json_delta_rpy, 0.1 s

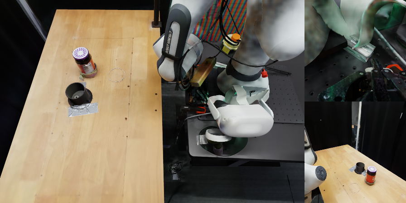R 110 104 16, -66 38 -64, 50 87 0, 1. Camera 326 498 761, 3 -46 -89, -100 -8 1

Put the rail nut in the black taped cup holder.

{"arm": {"position": {"x": 1.7, "y": -3.9, "z": 0.0}}}
